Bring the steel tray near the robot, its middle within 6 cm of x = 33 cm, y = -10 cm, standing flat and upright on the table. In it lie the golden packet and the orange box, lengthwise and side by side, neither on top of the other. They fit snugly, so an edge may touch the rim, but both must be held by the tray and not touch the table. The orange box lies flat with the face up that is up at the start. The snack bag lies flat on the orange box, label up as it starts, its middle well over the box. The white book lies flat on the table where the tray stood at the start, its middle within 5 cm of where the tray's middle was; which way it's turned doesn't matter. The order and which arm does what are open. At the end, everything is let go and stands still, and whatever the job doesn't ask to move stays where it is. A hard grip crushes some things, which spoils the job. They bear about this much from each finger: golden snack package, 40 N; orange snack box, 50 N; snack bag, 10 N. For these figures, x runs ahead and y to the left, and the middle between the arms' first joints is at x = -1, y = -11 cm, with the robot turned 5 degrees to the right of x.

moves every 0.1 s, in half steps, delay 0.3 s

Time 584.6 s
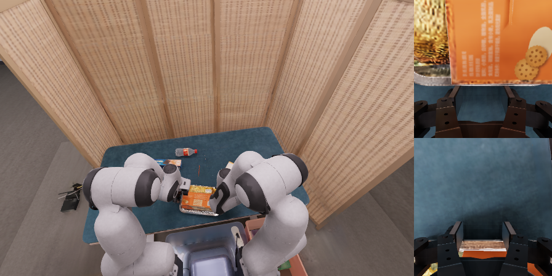C548 R518779364500600498491498400045e544619316 L449778370501600498491498400045e435621312

R520500498 L481500504
R507500500 L493500500
hold
hold
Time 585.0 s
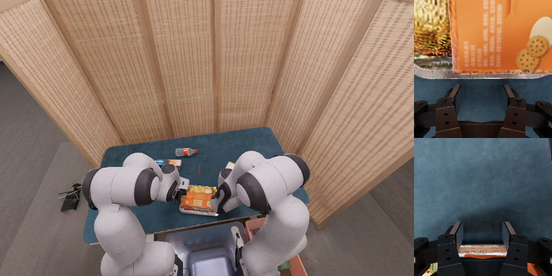C548 R521778364500600499491499400045e545619316 L446778371501600498491499400045e435621313

hold
hold
R504490499 L494490502500502500500
R510478500 L488478504500506500500
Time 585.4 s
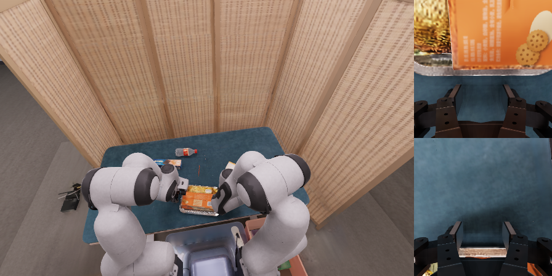C548 R521778364500600499491499400045e546619315 L446778371501600498491499400045e434621312

R538456503 L458464510500522500500
R564442505 L433458512500534500500
R592434507 L399456519500546500500
R598434508 L385458523500556500500
R587448506 L377460529497560499540
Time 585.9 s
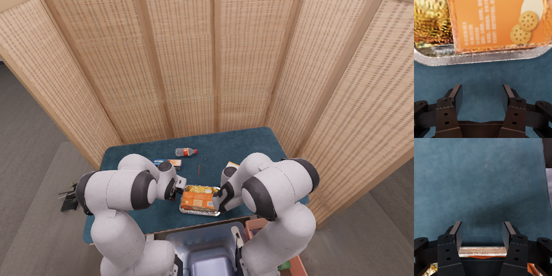C548 R526772364500600499491499400045e550616308 L441773373501600499480499402045e433619308

R572460506 L374462529497562499540
R544478501 L375464530499564498537
R530486501 L377464529500564500528
R512494499 L386478525499558498518
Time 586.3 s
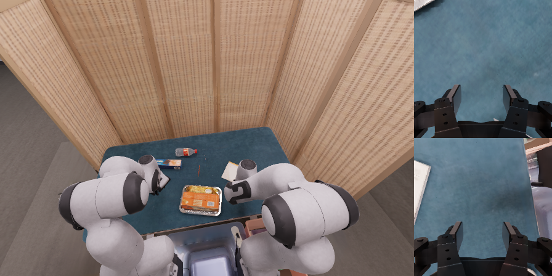C548 R544760366499600499490499400045e559613291 L416765378500600499441499419053e428617302

R506498501 L393490525497552499509
L422514520497540499500
L441528516500530500500
L474534508500516500500
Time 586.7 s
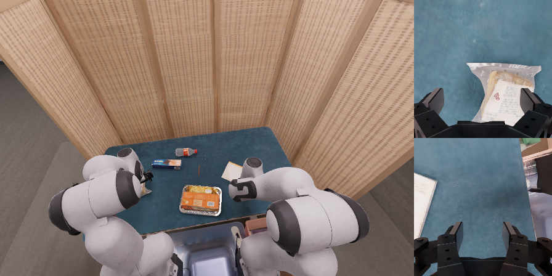C548 R548757366499600499491499400045e561613286 L391758383499600499412499453085e423618302

L486530505
L497514502
L498502504
hold
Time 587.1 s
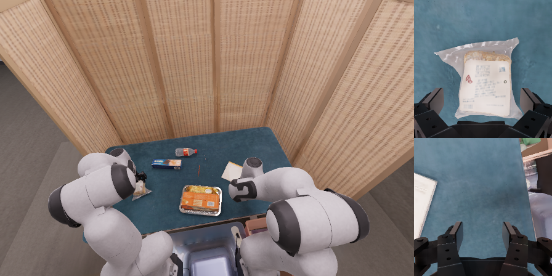C548 R549757366500600499491499400045e561613286 L381763385499600499405499469085e417621308

hold
hold
hold
L497512499
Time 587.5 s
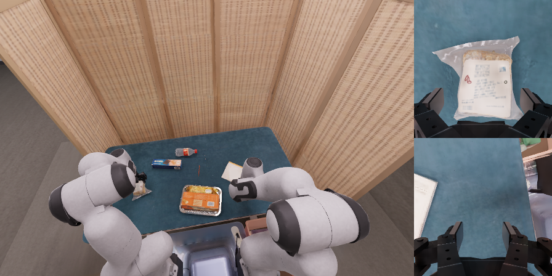C548 R549757366500600499491499400045e561613286 L381764386499600499405499469085e416622309

L497522499
L497544502
L497556502
L497546502
L497528502
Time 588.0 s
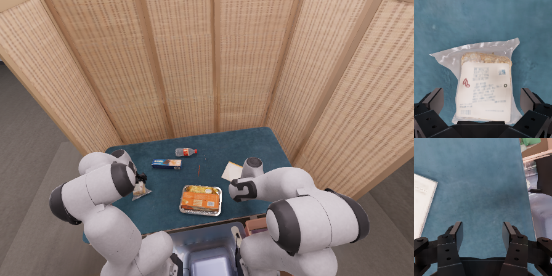C548 R549757366500600499491499400045e561613286 L381767385499600499405499469085e415623311

L498506504500500500481
L499502503500500500481
L500502500500500500485
L500502500500500500494
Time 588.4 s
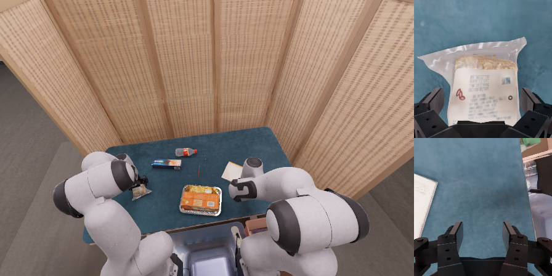C548 R549757366500600499491499400045e561613286 L380774386499600499405499469083e412626316

L500492500
L500482500
L500462500
L502448499
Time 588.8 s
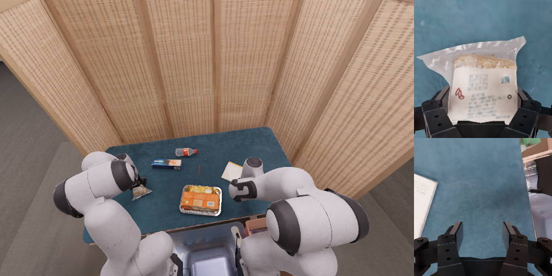C548 R549757366500600499491499400045e561613286 L380774386499600499405499469066e412626315

L503456498
L502472496
L502492499
hold
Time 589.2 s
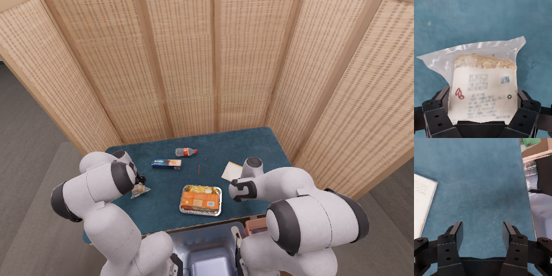C548 R549757366500600499491499400045e561613286 L380767386499600499405498469066e414624312

hold
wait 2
L508488497
L517478496
L554472487
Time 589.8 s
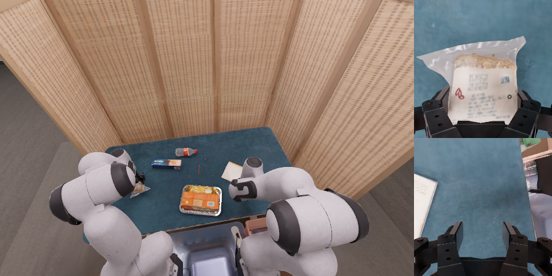C548 R549757366500600499491499400045e561613286 L380765386499600499405499469066e416622310

L587472479
L626478471
L637480469
L640486467
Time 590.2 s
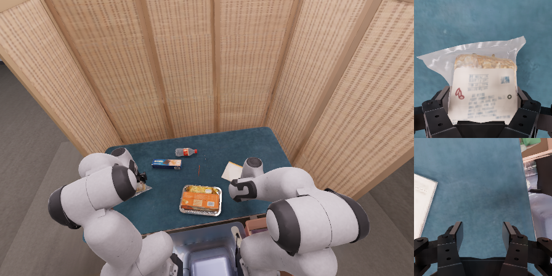C548 R549757366500600499491499400045e561613286 L387761384499600498405499469066e420620305

L641490466
L641490468
L642488470
L641488468
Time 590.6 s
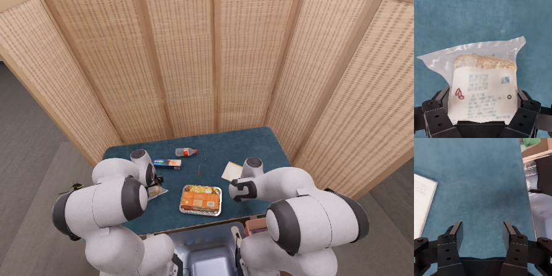C548 R549757366500600499491499400045e561613286 L416757378499600498405499470066e431615295

L640488467
L640488467
L639490470
L626496471
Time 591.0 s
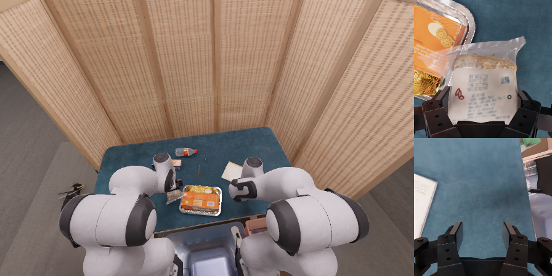C548 R549757366500600499491499400045e561613286 L445755371499600499405499470066e439614286

L613502478
L580516486
L558524492
L522528500
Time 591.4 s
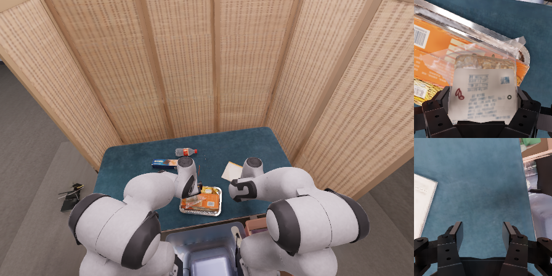C548 R549757366500600499491499400045e561613286 L473753364499600499405499470066e444614283

L507526503
L499514503
L501506502
L503498501502500499519
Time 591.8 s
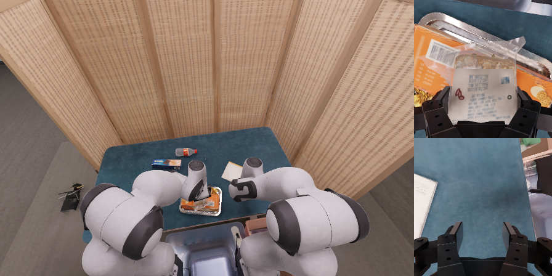C548 R549757366500600499491499400045e561613286 L483757362499600498405499469066e445614288

L501498502500500500519
L501500502500500500516
L500500500500500500507
hold
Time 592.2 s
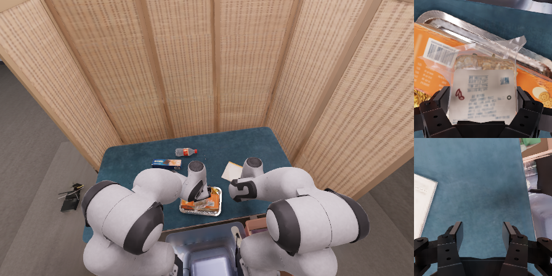C548 R549757366500600499491499400045e561613286 L483759362499600498405499469074e445615290

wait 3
L500488500
L500476500
L500442500
L501416497
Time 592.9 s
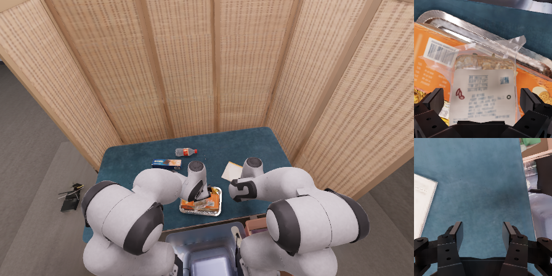C548 R549757366500600499491499400045e561613286 L483758362499600499405499469085e445615289

L501410497
L499422496
L499454498
L499470498
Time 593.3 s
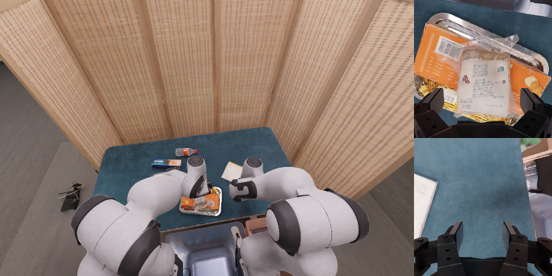C548 R549757366500600499491499400045e561613286 L483746363499600499405499469085e445614278

L501488497
L499496498
hold
hold
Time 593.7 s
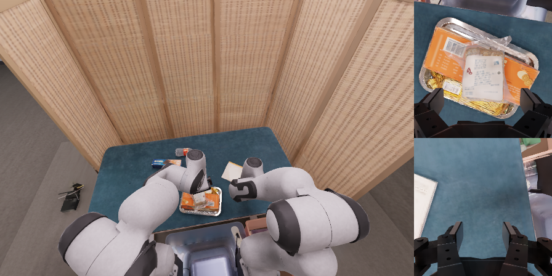C548 R549757366500600499491499400045e561613286 L483736362499600499405499469085e445614268

hold
hold
hold
hold
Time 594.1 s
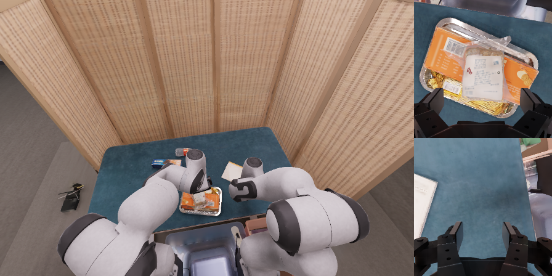C548 R549757366500600499491499400045e561613286 L483736362499600499405499469085e445614268

hold
hold
hold
hold
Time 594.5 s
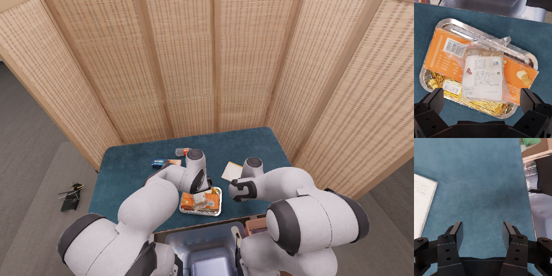C548 R549757366500600499491499400045e561613286 L483736362499600499405499469085e445614268

hold
hold
hold
hold
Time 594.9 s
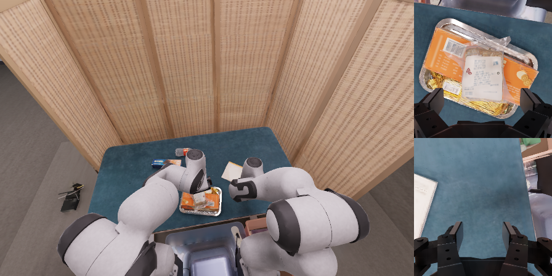C548 R549757366500600499491499400045e561613286 L483736362499600499405499469085e445614268

done
